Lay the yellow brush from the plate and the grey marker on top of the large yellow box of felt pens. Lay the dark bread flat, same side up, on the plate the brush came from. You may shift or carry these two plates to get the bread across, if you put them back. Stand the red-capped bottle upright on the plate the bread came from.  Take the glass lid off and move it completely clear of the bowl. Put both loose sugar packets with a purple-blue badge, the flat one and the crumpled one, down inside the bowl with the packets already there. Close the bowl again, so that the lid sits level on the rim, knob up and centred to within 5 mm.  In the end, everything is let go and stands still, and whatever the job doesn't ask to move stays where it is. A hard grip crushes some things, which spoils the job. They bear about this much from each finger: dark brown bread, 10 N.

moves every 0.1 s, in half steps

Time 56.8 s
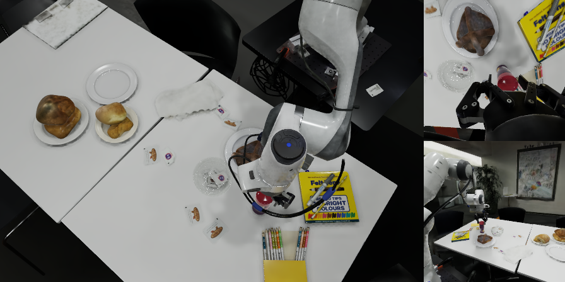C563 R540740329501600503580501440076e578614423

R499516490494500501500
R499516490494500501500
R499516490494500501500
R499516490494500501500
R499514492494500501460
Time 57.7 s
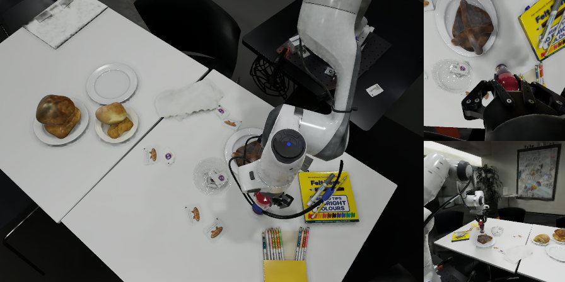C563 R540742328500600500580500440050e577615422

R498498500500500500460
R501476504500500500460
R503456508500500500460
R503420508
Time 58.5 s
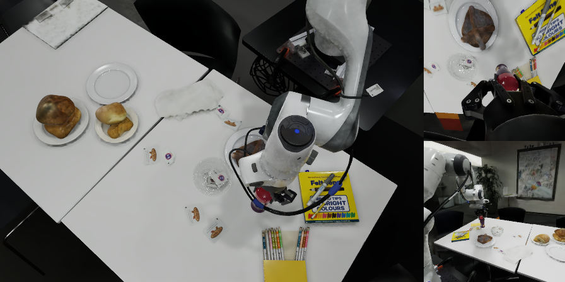C563 R538727326497600499580502440050e580609426

R514458514503500492490
R514482514503500492490
R514490514503500490490
R514490514503500492490
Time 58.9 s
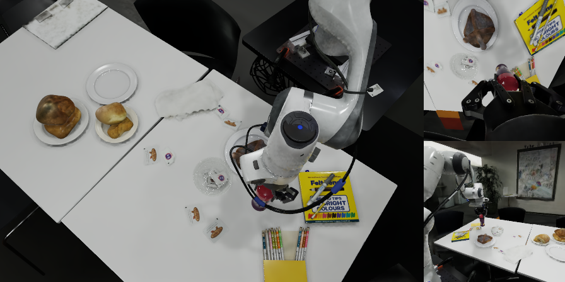C563 R538724326497600499580502440050e581607427

R514490514503500492490
R511488511503500492490
R507488509
R503490504
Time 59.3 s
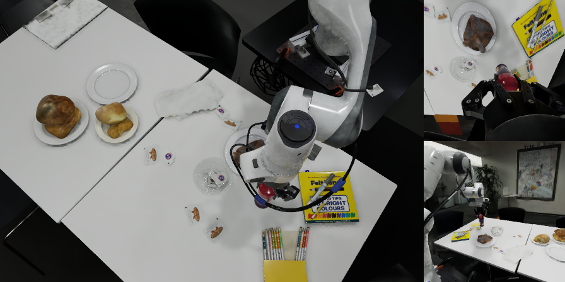C563 R540723327500600500579500439050e581607427

R502494502
hold
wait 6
R483490518500502502490
R471478538500506502490
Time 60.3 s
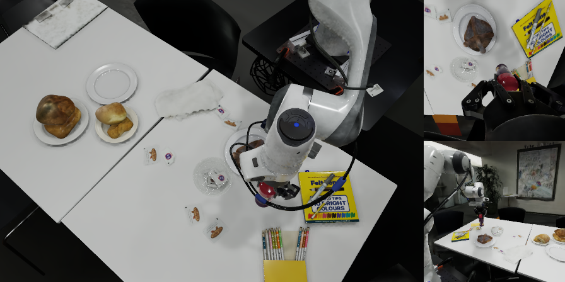C563 R539723328501600501580500439050e581606429

R438454568500510502490
R413432593498514502490
R392416611498518502490
R387410622500520502490
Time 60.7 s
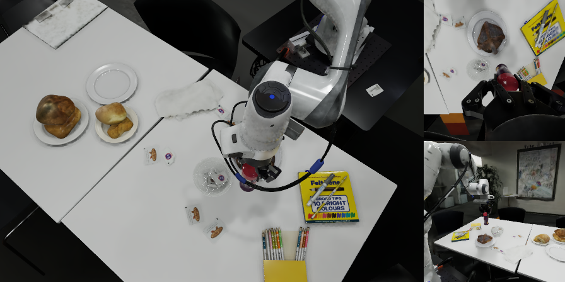C563 R529716338500600500576499435050e580601434

R383424624500520502490
R381442621500520502490
R378478617500520502490
R374504616500518502490
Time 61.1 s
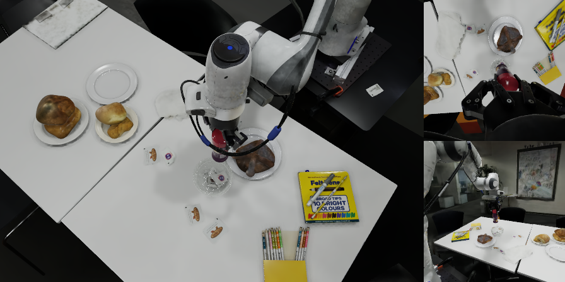C563 R507706358499600499567500426050e578596444

R374526616500518502490
R372536614500518502490
R368544610498520502490
R365548605496520503490
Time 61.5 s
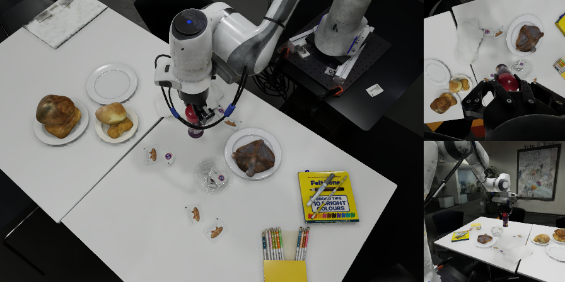C563 R489709379500600501559501420050e573597449

R360550600496520503490
R354548598495518505490
R348548595495518505490
R346548595495518505490
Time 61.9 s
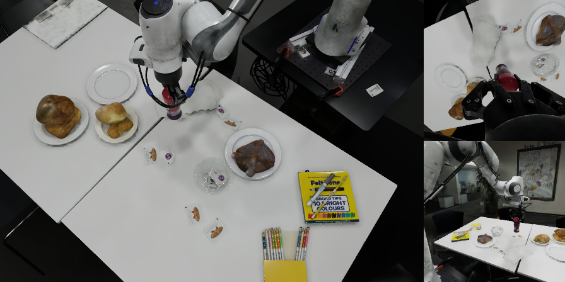C563 R471715398500600501551501414050e566601453

R344550596495520505490
R342550598495520505490
R342552598497520506490
R341552600497518506490
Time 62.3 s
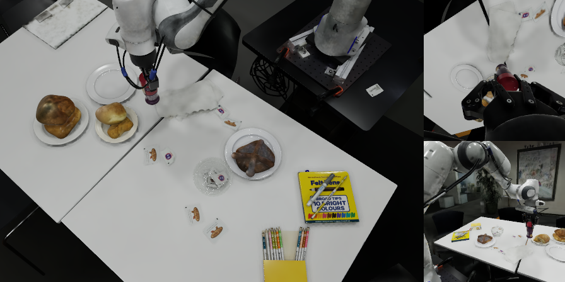C563 R452721416498600499541500409050e556609457

R343552600499518504490
R345552602500518502490
R345552602500518502490
R345554600500518502490
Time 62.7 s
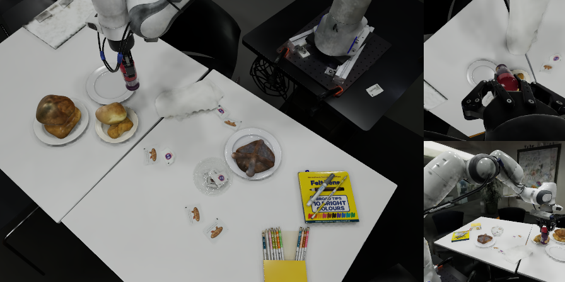C563 R433726434498600499532500405050e546623462

R366554581499514504490
R387556562499510504490
R415554533499506504490
R438550514499504504490
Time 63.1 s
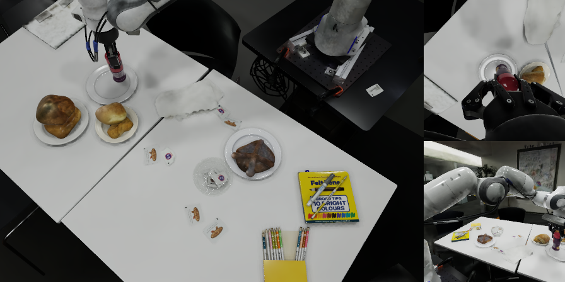C563 R420732446499600498526499403050e538643466

R455550502
R466548497
R478542497
R488536498
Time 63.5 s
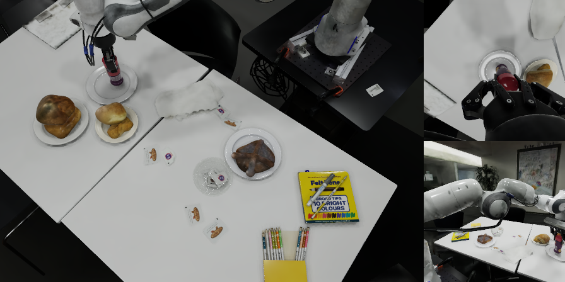C563 R417738446498600498525498403050e536655466

R492526499e501512494
R492514499
R490510499503500506490
R490510499505500507490
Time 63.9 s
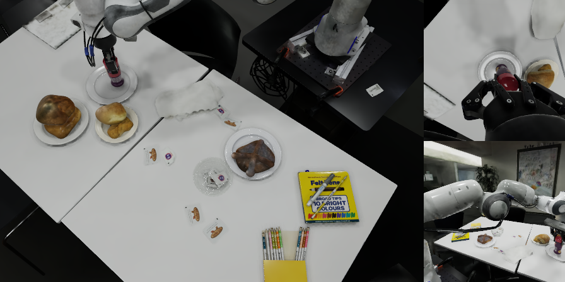C563 R417739447498600497525497403050e536657466

R492510497505500505490e501502492
R494508497e501502494
R494504497
R494504501
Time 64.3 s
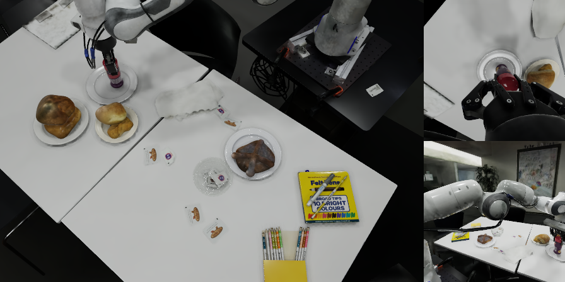C563 R416740446497600498526498403050e536657466

R496504503
R497506506
R497504506
R500504502
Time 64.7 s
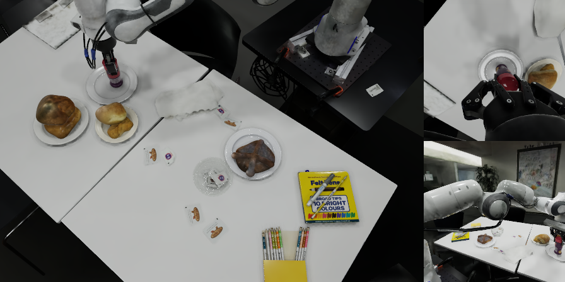C563 R416740446496600499525500403050e536657465

hold
hold
hold
hold
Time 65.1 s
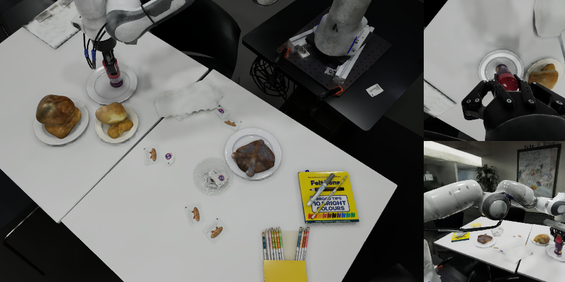C563 R416740446496600500525500403050e536657465

hold
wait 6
R498498502498500500526
R498498502498500500526
R498498502498500500526
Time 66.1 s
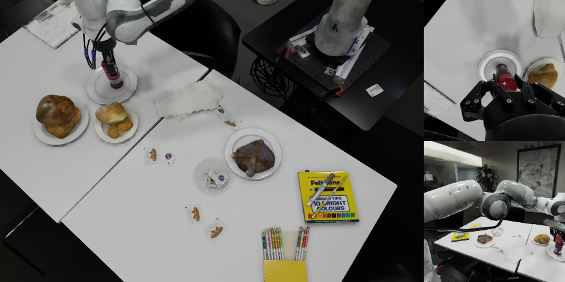C563 R416740446496600499525500403060e536657465

R500500502500500500520
R506476503500500500511
R512452502
R526406487500496498500
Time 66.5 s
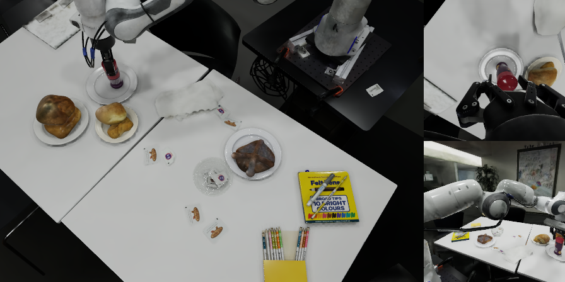C563 R415738446495600499525500403075e536654465

R544368474501494496500
R581378434501486494460
R616406400503480492460
R649444379505474493463
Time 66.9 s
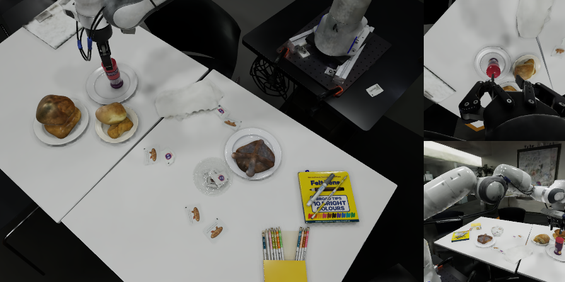C563 R419721435494600497530499405058e540638462

R666470373507472493472
R676480378507474493482
R676480388505476493491
R671478396505476495500
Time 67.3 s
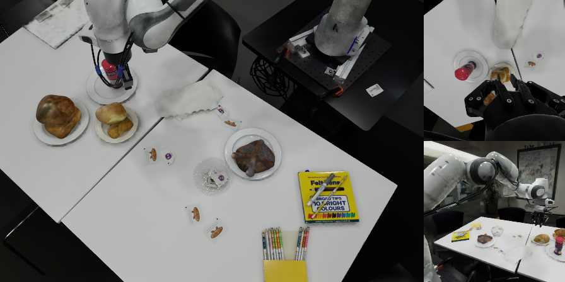C563 R438719411496600497543499410035e549621454

R667476399505476495500
R661480398504478497500
R657486396504478497500
R653494395504478499500
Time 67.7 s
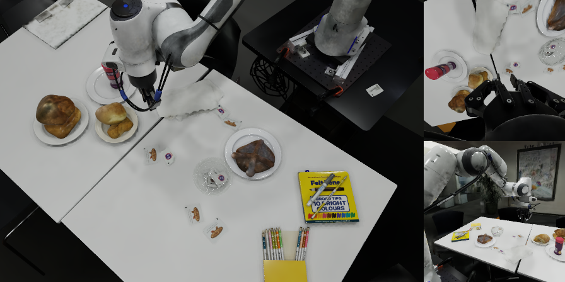C563 R459716390499600498555499416035e557612449

R649502395504478499500
R647506396504478501500
R643508396504478501500
R639510395504478501500
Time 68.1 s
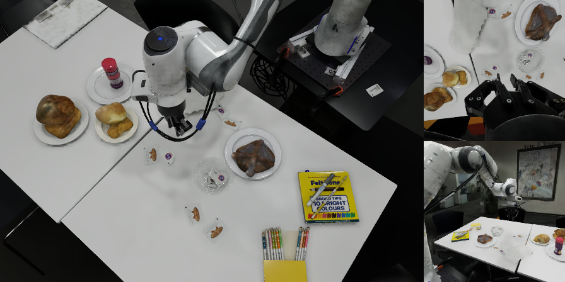C563 R479718369500600498565499424035e564608443

R637510395504478501500
R627516398504480501500
R618522399504480501500
R587540435504486501500
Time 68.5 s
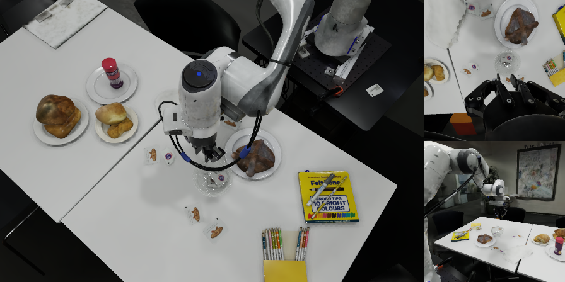C563 R498720350501600499574499433035e569608436

R561556470504492501500
R526548499
R506534515
R499518520
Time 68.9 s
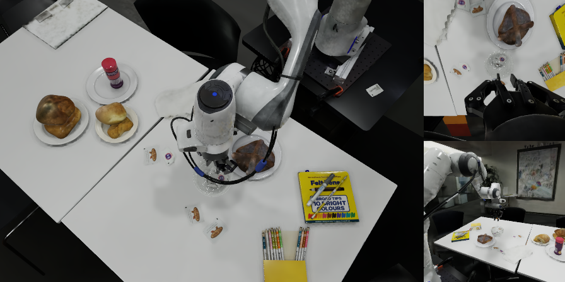C563 R504726346501600500576499435035e569611433

R499506520
R500502518
R500502518
R502502518
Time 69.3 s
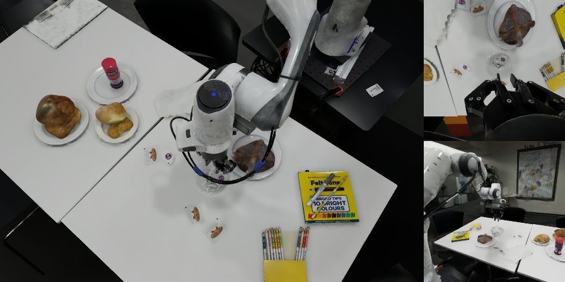C563 R503726346501600500576499435035e569611433

R504500515
R505498511
R505494507
R503492504
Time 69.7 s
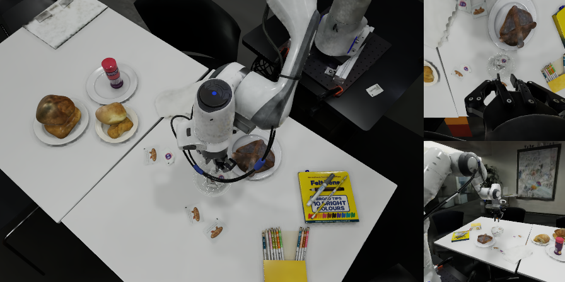C563 R503727348500600500576500434035e569610433

R504494503
hold
hold
hold
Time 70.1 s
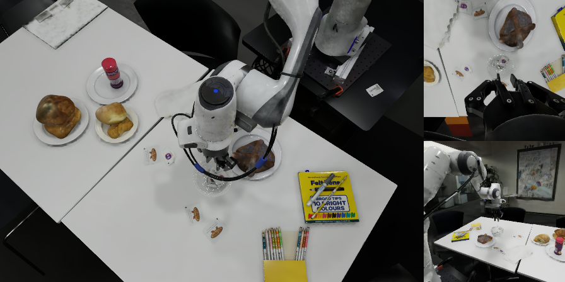C563 R504726348500600500576500434035e570609434

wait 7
R495520495
R491538495
R491548495
R492554497
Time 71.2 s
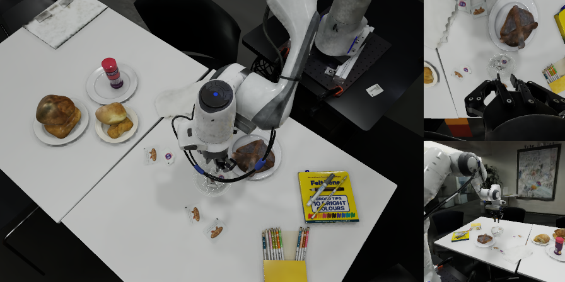C563 R504730349500600500576500434035e569611433

R494550497
R496544497
R499534496
R498528498
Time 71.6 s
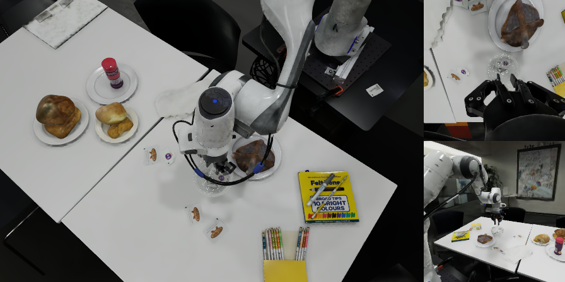C563 R504736349500600500576500435035e568613432

R500522498
R500520500
R500516500
R500512500
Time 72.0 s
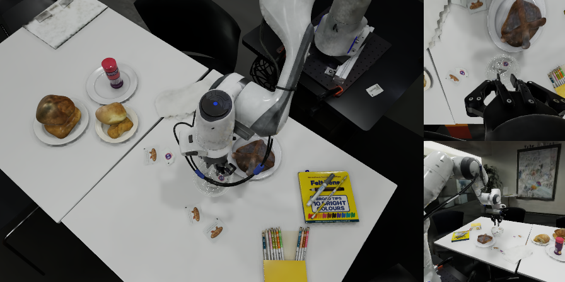C563 R504738349500600500576500435035e567614431

R498508500
R498506500
R498504500
hold
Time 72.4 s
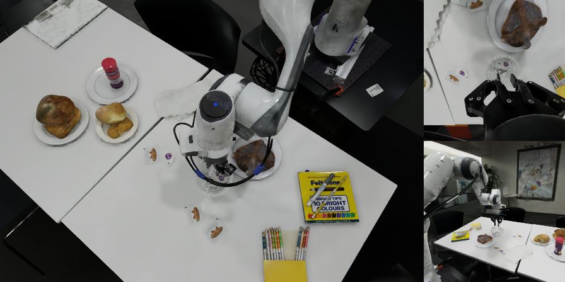C563 R504738349500600500576500435035e567615431

R498502498498500500464
R498500498498500500464
R498500500500500500467
R500500500500500500476
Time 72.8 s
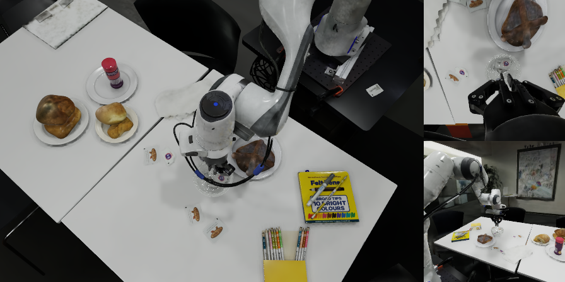C563 R504738349500600500576500435017e567615431

R502502502500500498482
R502502502500500498482
R502492502500500498482
R502482502
R503460504
R507438509
R505422507
R503410504
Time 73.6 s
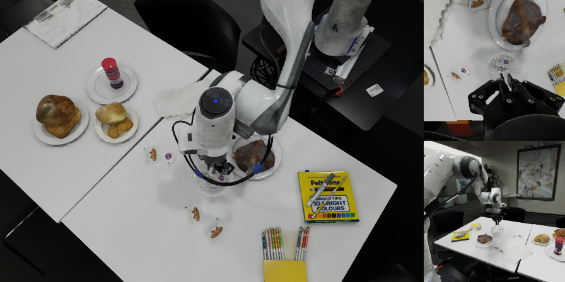C563 R503734348499600499576501434017e568613432

R507424505
R511444506
R514464504
R514478504
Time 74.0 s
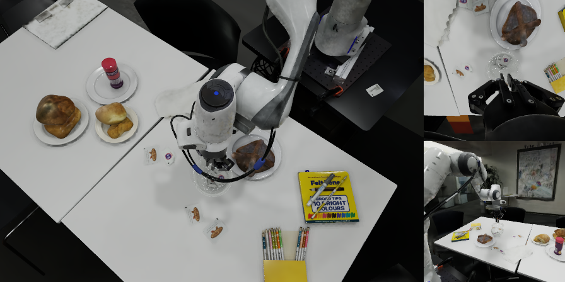C563 R502728348498600500576501435017e570610433

R513480506
R514480504
R510480503
R506482501
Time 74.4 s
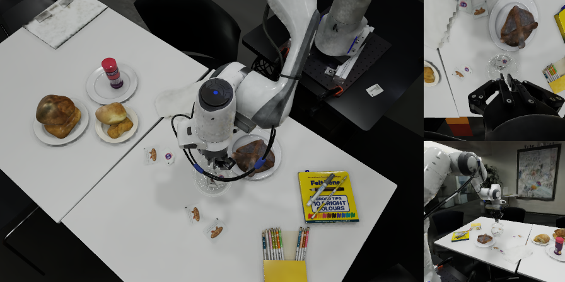C563 R503727349500600500575500434017e570610434

R504488501
R502494500
hold
R500504500
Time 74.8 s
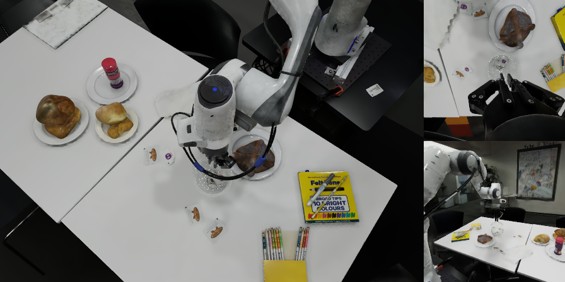C563 R504725349501600500575500434017e570609434

R500506500
R500504500
R500504500
R500504500
R500504500
R500504500
R498504500
R498504500
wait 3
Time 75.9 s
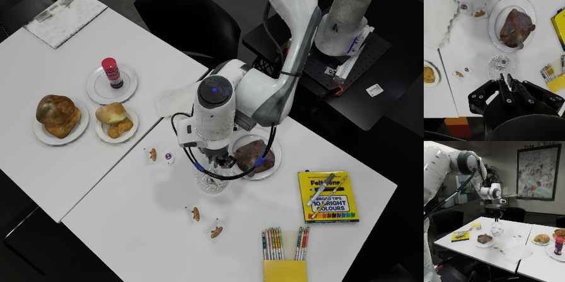C563 R504726349501600500576500435017e570609435

R491502519
R484502542
R473504585
R462504620
R454510645
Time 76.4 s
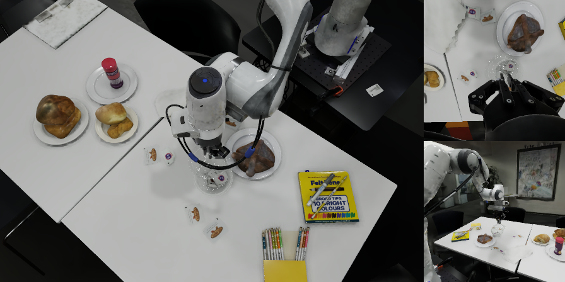C563 R499729360502600501576499435017e568608438

R455516659
R467542645
R477566626
R495570586
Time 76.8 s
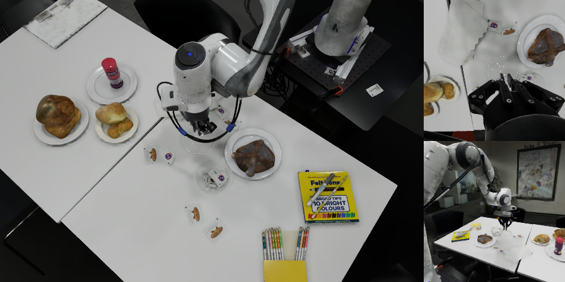C563 R492736382502600501575499434017e565605446

R503566551
R507552521
R503542506497498506490
R500536500497498506490
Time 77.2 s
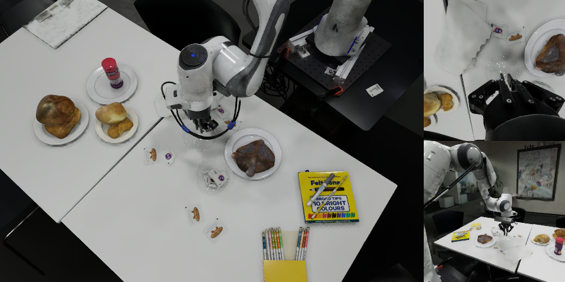C563 R494745387503600501575498434017e563607446

R496532501499498506490
R496528503
R497524504
R496516501499498506490
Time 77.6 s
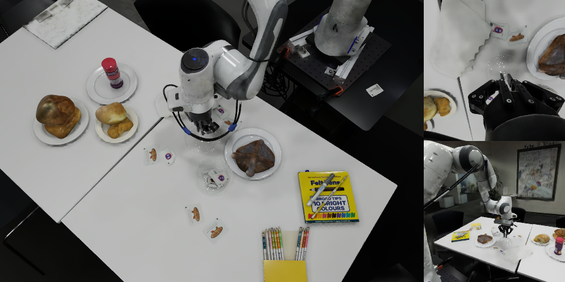C563 R494749388503600500575498434017e562608446

R494508499499498506490
R492502499499498506490
R492500499499498506490
R492500499499498506490
